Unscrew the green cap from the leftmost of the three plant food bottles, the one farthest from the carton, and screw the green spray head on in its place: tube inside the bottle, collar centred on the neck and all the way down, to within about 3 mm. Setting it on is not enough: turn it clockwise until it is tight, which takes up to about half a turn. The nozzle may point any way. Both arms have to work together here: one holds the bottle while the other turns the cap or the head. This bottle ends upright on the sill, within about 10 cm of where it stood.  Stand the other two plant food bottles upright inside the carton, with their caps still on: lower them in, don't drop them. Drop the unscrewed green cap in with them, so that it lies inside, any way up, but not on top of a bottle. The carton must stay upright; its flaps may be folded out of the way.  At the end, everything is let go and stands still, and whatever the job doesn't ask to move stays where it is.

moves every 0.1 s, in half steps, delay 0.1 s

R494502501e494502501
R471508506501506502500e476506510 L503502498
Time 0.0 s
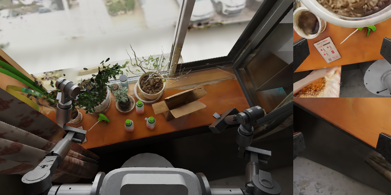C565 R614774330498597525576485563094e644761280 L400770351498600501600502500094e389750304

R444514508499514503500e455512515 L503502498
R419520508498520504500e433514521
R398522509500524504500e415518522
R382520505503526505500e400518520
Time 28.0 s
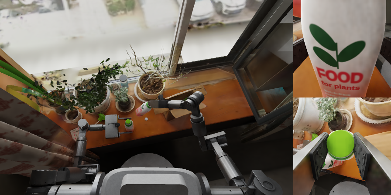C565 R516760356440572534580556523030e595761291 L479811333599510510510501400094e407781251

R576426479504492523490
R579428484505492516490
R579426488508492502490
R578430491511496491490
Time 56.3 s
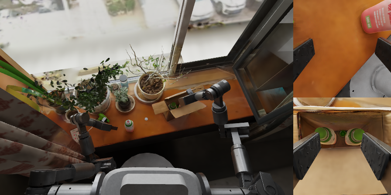C565 R568761364486593535593500536052e618747306 L442815330548587510585456471080e435775259

L463486480479456515500e538486505
L467486480482462513500e533488504
L475488482485468509500e527488503
L485492486490476506500e520492502
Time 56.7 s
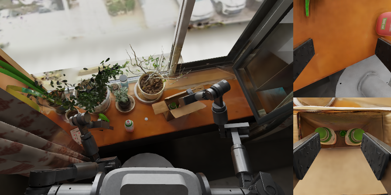C565 R568761364486593535593500536052e618747306 L435813326537592510593462504080e442773260

L490496492495486503500e514494501
L495498496498494501500e514494504
Le514492504
Le514492504
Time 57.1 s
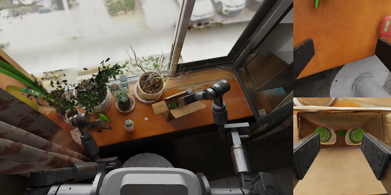C565 R568761364486593535593500536052e618747306 L434812325536593510593463510080e442773260

Le515492505
Le515492505
Le515492505
L495502503500502504500e496502500
L483510510502510515500e486506499
L470516520505522527500e474512499
L459522529507532540500e461516497
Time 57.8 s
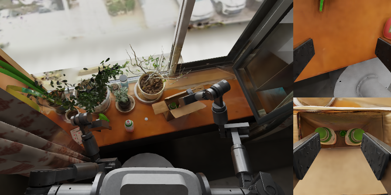C565 R568761364486593535593500536052e618747306 L432813327529595509595471505080e440774260

L452520537510540548500e455518494
L454514544511546554500e450518495
L458506546513548557500e449518493
L469500546515550556500e452516489
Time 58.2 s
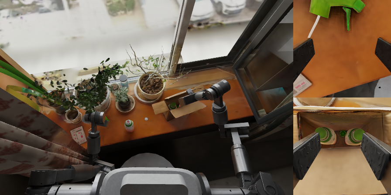C565 R568761364486593535593500536052e618747306 L421817337490598515594514469080e430778259

L482494543513548553500e457514490
L494490536510544545500e463510492
L500488528509534534500e470508492
L502492515507520519500e483504494
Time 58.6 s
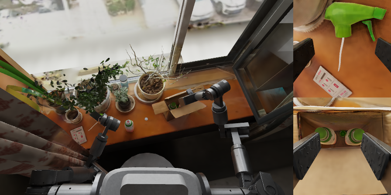C565 R568761364486593535593500536052e618747306 L419815344466589530571545445080e423780258

L501498506502508508500e492502495
hold
hold
hold
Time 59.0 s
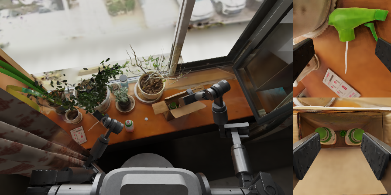C565 R568761364486593535593500536052e618747306 L420815345464588532567548443080e421781257

hold
L496506500502498492464
L492512502504496484464
L488518503506494478483
L488520503507492477500e454508481
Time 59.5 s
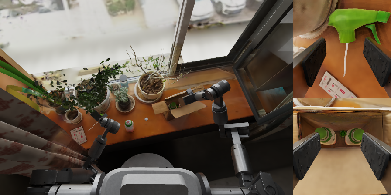C565 R568761364486593535593500536052e618747306 L418817346473590534573542446046e418781255

L491516501506494483500e453506488
L490514503505498488500
L491516505503498489500
L493518504501498490500
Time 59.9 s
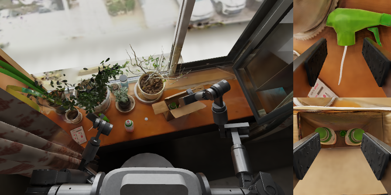C565 R568761364486593535593500536052e618747306 L417820346481591536578536449045e412782252

L495516503502496492500
L495514503504496491500
L497510502503498494500e476502495
L497508502e478500502
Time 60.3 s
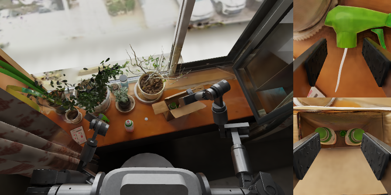C565 R568761364486593535593500536052e618747306 L415823347486592538582532453045e410783249

L498510504
L498510504
L498508504
L499508503
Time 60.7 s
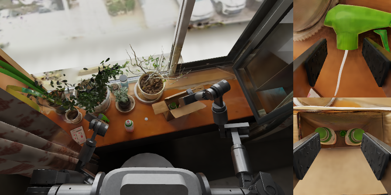C565 R568761364486593535593500536052e618747306 L415825348487591538582532452045e407783249

L499508503
L499506503
L499504503
L499504503
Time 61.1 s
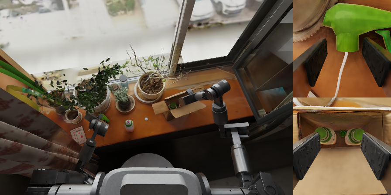C565 R568761364486593535593500536052e618747306 L415826348487592538582532452045e407783249

L499506503
L498506501
L498504501
L501504502
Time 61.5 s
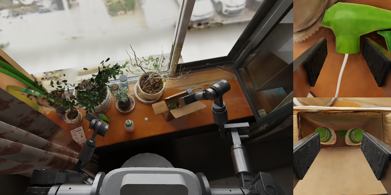C565 R568761364486593535593500536052e618747306 L415827349487592538582532452045e407783249

L501504502
L499504503
L499504503
L498504501
